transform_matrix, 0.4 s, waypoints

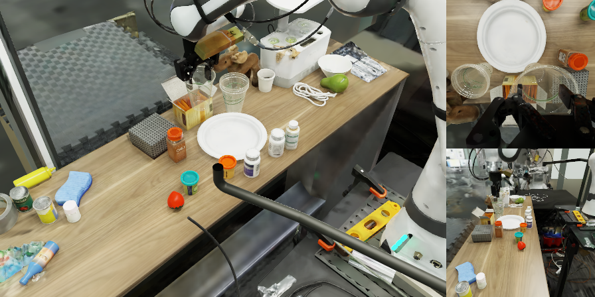R 674 72 215, 2 -2 -100, 2 100 -2, 57. Camera -88 680 912, 52 -48 -70, -68 -73 0
matrix: -1.000 0.019 0.017 0.674 0.018 1.000 -0.017 0.072 -0.017 -0.016 -1.000 0.215; gripper: 0.057

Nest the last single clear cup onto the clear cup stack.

matrix: -1.000 0.001 -0.001 0.681 0.001 1.000 -0.002 0.000 0.001 -0.002 -1.000 0.234
